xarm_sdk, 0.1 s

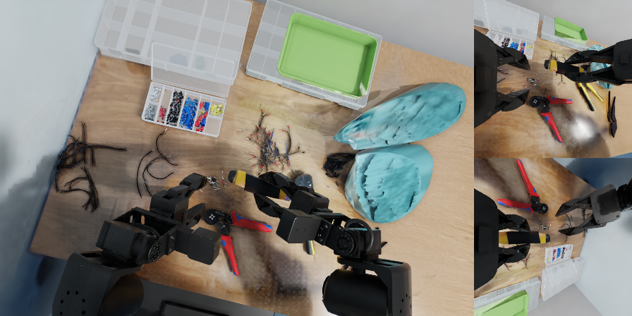R 368 -36 116, 28 62 -73, 95 -4 32, 32. L 321 82 95, 43 -38 -82, -90 -11 -43, 53. Camera 293 74 843, 17 -6 -98, 25 -96 10
right.set_servo_cartesian([368.3, -35.6, 116.3, 156.4, -36.8, 102.0])
right.set_gripper_position(291)
left.set_servo_cartesian([320.6, 82.3, 94.9, -152.5, -23.0, -94.5])
left.set_gripper_position(484)

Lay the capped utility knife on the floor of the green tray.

right.set_servo_cartesian([395.2, -47.8, 120.4, 155.8, -37.1, 98.4])
right.set_gripper_position(0)
left.set_servo_cartesian([327.2, 88.7, 97.0, -151.4, -22.7, -94.6])
left.set_gripper_position(497)
